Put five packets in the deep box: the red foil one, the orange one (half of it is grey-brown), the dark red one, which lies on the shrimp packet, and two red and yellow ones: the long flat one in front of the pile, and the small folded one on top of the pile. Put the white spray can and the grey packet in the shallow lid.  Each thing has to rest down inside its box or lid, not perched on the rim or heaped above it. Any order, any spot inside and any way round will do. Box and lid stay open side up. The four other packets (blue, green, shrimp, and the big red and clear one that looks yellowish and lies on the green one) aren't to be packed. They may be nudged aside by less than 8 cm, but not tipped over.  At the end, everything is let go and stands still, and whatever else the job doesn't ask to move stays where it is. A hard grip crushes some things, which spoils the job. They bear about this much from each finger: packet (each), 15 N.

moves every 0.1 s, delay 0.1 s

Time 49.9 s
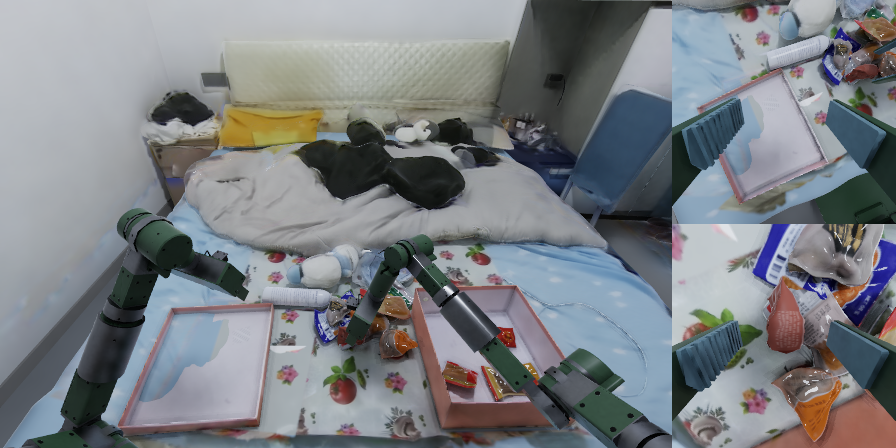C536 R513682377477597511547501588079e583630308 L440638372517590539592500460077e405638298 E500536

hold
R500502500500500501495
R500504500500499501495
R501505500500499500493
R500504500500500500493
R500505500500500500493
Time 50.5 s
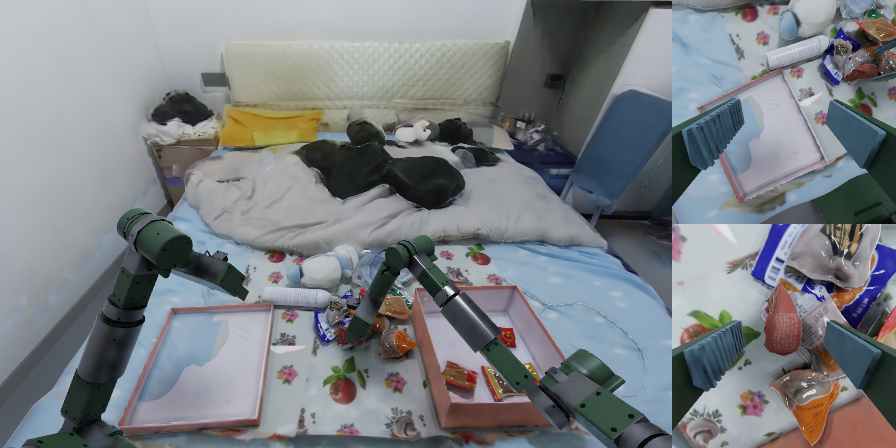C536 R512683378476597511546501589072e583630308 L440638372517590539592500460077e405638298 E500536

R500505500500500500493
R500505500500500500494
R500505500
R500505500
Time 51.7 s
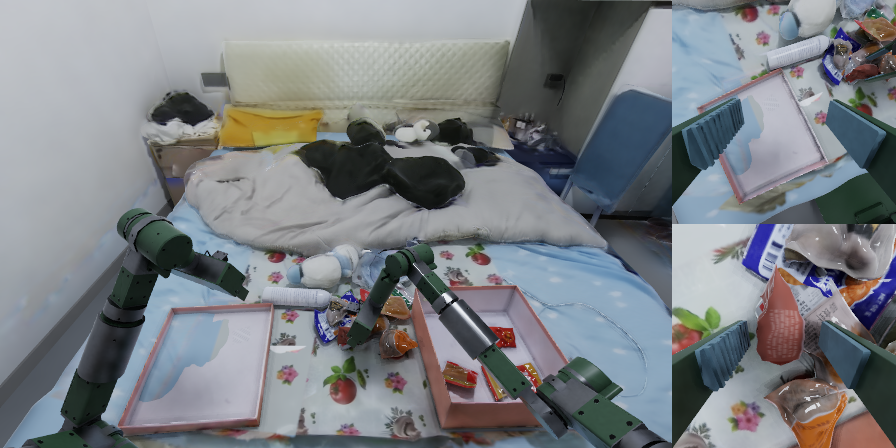C536 R513689378476596511546501589064e582632306 L440638372517590539592500460077e405638298 E500536

R500505500500499500500
R500505500
R500505500
R500505500
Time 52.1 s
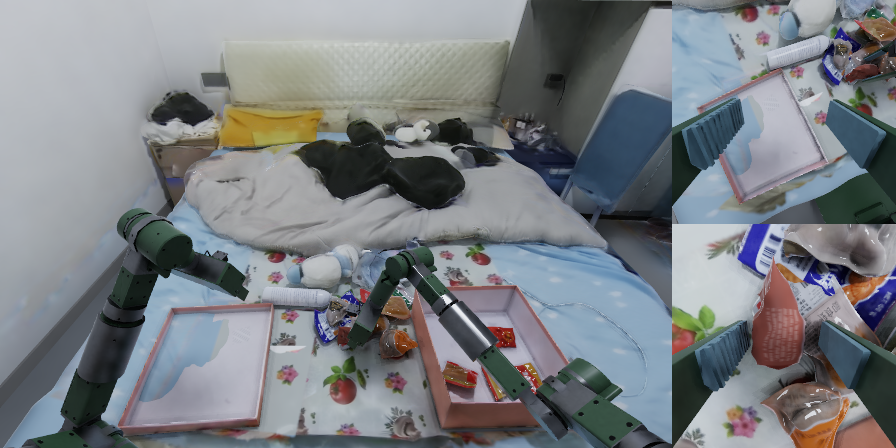C536 R513690378476596511545501589064e582633305 L440638372517590539592500460077e405638298 E500536

R500504500
R500502500
hold
hold
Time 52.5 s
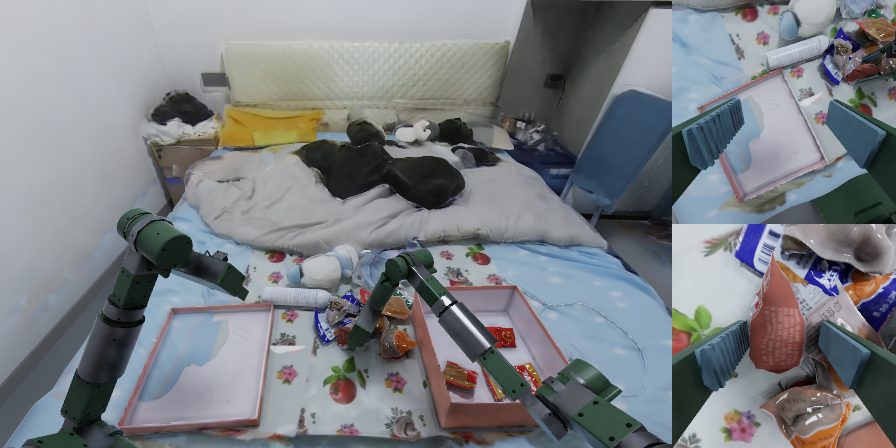C536 R513691378476596511545501589064e581633305 L440638372517590539592500460077e405638298 E500536

hold
R500501500500499500495
R500501500500499500495
R500500500500500500493
R500500500500500500493
R500500500500500500493
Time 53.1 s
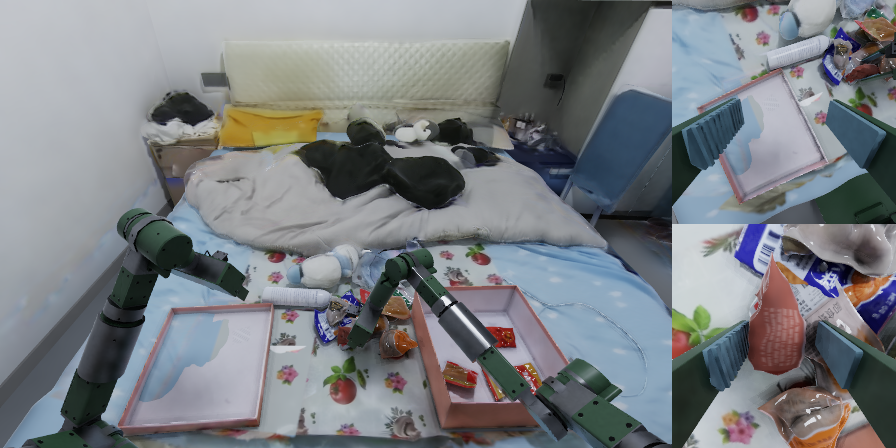C536 R513691379476596512544500590057e581633305 L440638372517590539592500460077e405638298 E500536

R500500500500500500493
R500500500500500500493
R500500500500500500493
R500500500500500500493
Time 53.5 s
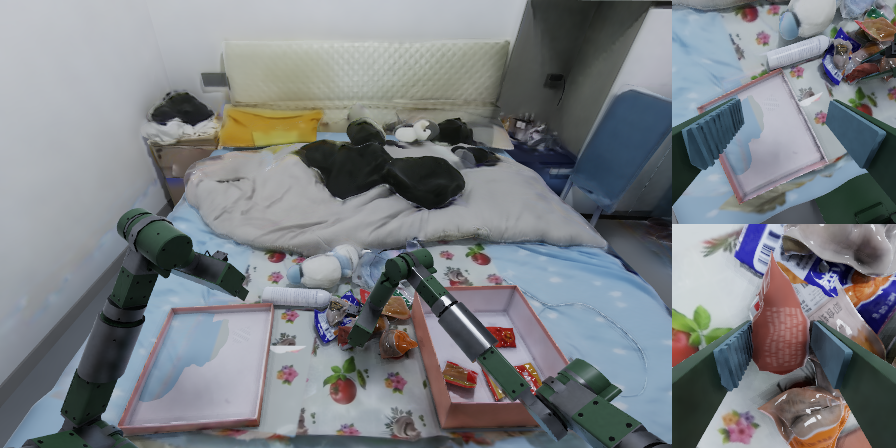C536 R513691379476596512544500590048e581633305 L440638372517590539592500460077e405638298 E500536

R500500500500500500493
R500500500500500500493
R500501500500500500493
R500501500500500500493
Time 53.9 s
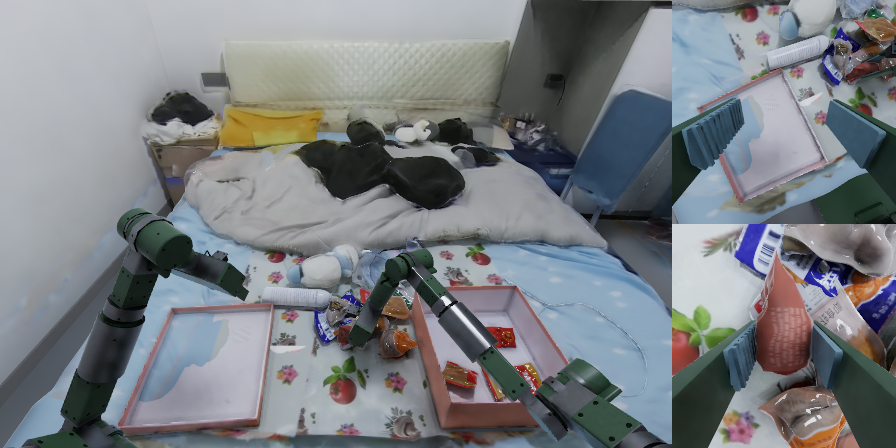C536 R513692379476596512544500590041e581633305 L440638372517590539592500460077e405638298 E500536

R500500500500500500493
R500500500500500500493
R500500500500500500495
R500500500500500500495
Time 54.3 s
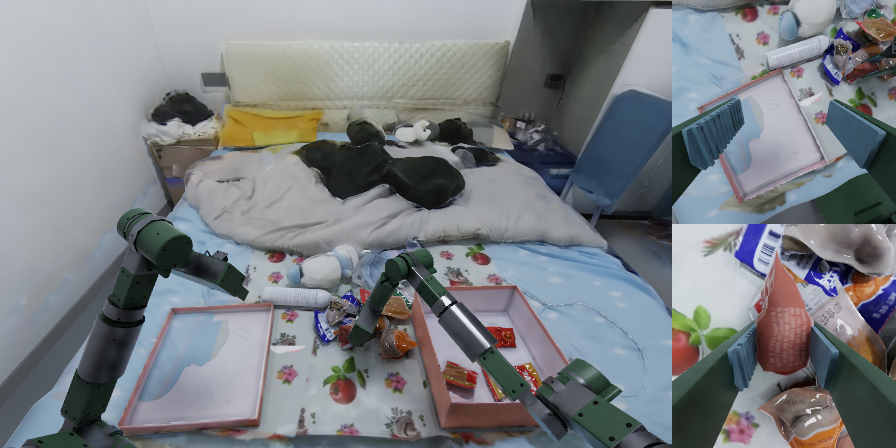C536 R513692379476596512544500590038e582632305 L440638372517590539592500460077e405638298 E500536

R505477499500498500506
R510455499500496500500
R520449500501495500500
R528452498500495500500
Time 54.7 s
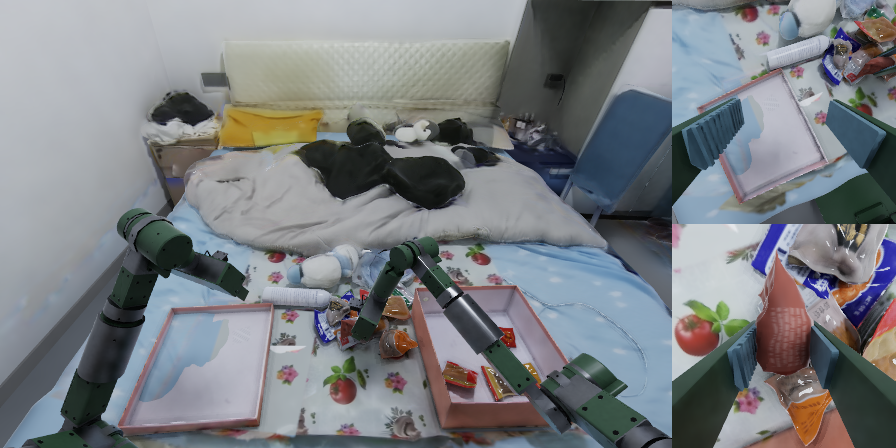C536 R515681377476596510540501591038e585631307 L440638372517590539592500460077e405638298 E500536

R537460498500495500500
R544466498500495500500
R548470498500495500500
R548470497500495500500e528496500
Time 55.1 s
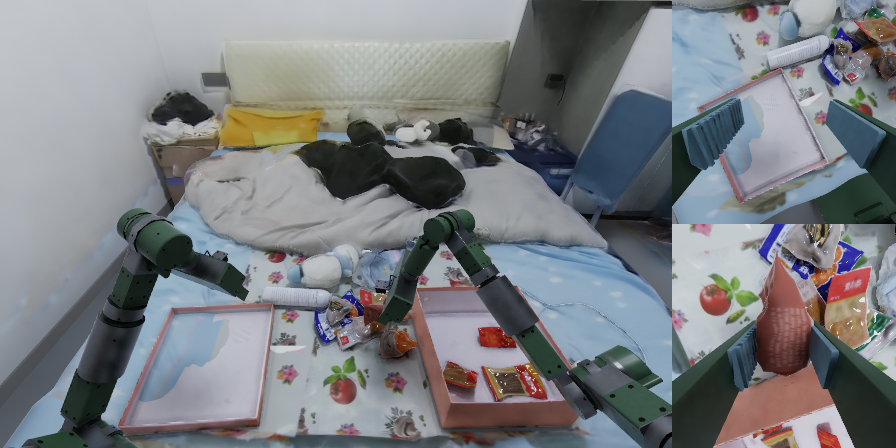C536 R531664376475596508533501594038e596628310 L440638372517590539592500460077e405638298 E500536

R548470497500495500500e527495500
R547471497500495500500
R548471498501495500500
R548470497501495500500
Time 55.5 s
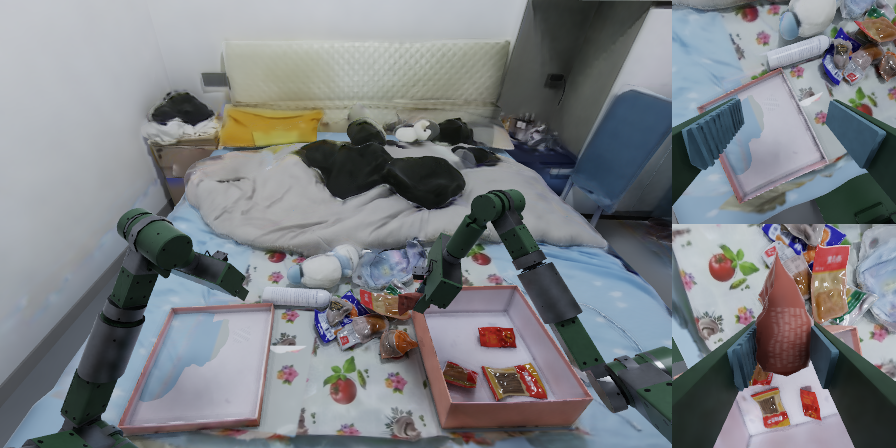C536 R551652375474596506525501597038e608624311 L440638372517590539592500460077e405638298 E500536

R548469497500495500500
R548469497500495500500
R548470498500495500500
R548470497500495500500
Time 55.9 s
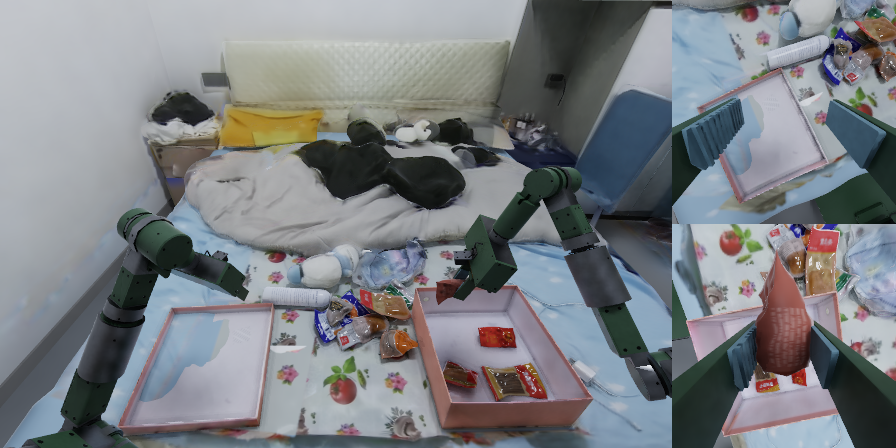C536 R571639373474596504517501599038e621618312 L440638372517590539592500460077e405638299 E500536

R547469497500495500500
R547469497500495500500
R528482499
R509495500e510493499
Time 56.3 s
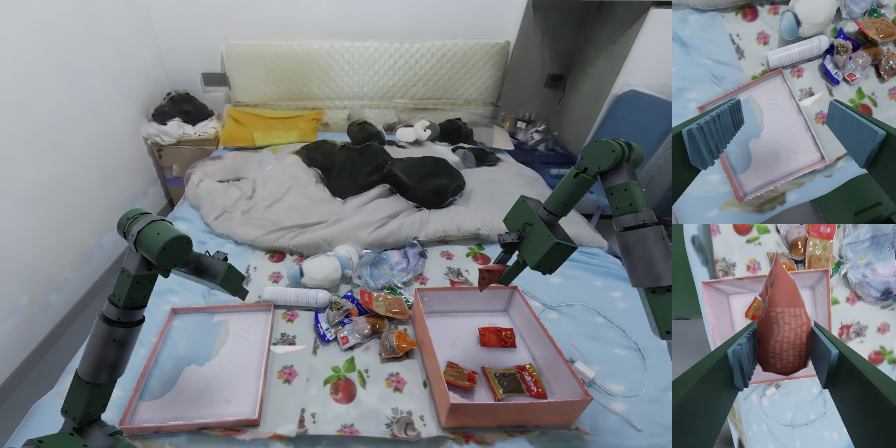C536 R589627372473596502510501600038e631611312 L440638372517590539592500460077e405638299 E500536

Re506497499
hold
hold
hold
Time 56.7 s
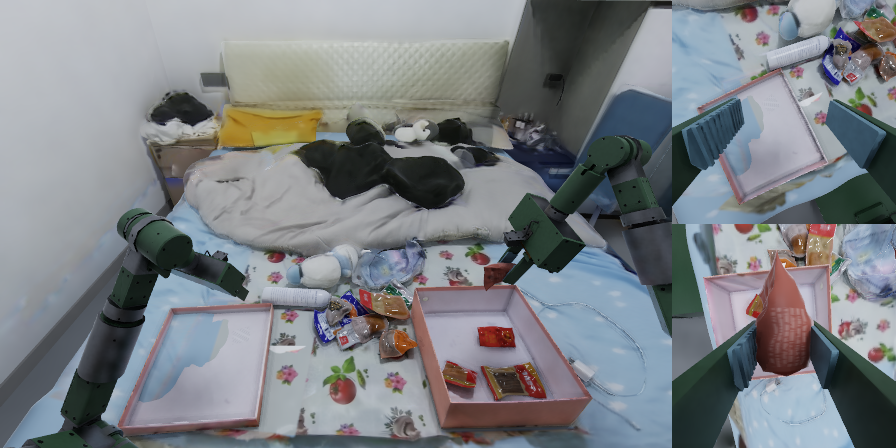C536 R590627372473596501509501600038e634610311 L440638372517590539592500460077e405638298 E500536

hold
R502514502e503506495
R508549503500498502500e508521481
R518590500499495502500e515536463
R529619491499495501500e519542450
R537625479499496499500e520540445
